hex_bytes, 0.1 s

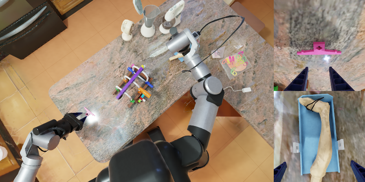R 316 878 428, 42 85 31, 60 -1 -80, 100. L -337 899 -3, 26 91 33, -79 0 61, 36. Camera 960, 0 99 17, 100 0 0

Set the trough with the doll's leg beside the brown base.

8168048028197E97E605B800800800800800800A83
